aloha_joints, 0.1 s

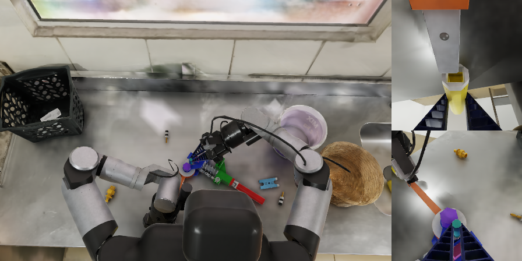R joints -85 -43 87 -62 23 -67 -14, 367 38 82, -38 79 -48, 90 44 2, 11. L joints -83 54 -89 -136 99 80 12, 78 158 20, -43 16 -89, -35 -94 -1, 24. Camera 7 32 1181, 40 0 -92, 3 -100 1
[-1.442, 0.950, -1.553, -2.373, 1.727, 1.399, 0.212, 0.23, -1.480, -0.745, 1.512, -1.090, 0.398, -1.176, -0.236, 0.11]

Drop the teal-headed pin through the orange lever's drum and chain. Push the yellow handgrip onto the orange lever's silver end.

[-1.442, 0.950, -1.553, -2.373, 1.727, 1.399, 0.212, 0.00, -1.468, -0.727, 1.516, -1.068, 0.402, -1.175, -0.248, 0.00]
